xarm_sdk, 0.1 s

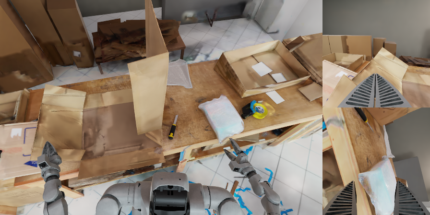R 386 -432 107, 89 28 -37, 42 -16 89, 95. L 284 703 277, 84 50 -21, 51 -86 0, 0. Camera -106 42 1309, 55 0 -84, 3 -100 2
right.set_servo_cartesian([386.3, -431.9, 106.9, 112.2, -14.9, 101.8])
right.set_gripper_position(672)
left.set_servo_cartesian([283.9, 703.4, 277.3, 178.7, -78.1, 31.9])
left.set_gripper_position(0)

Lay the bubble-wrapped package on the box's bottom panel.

right.set_servo_cartesian([392.2, -444.9, 107.5, 111.6, -12.7, 102.9])
right.set_gripper_position(678)
left.set_servo_cartesian([282.8, 697.7, 282.4, 179.7, -77.7, 30.6])
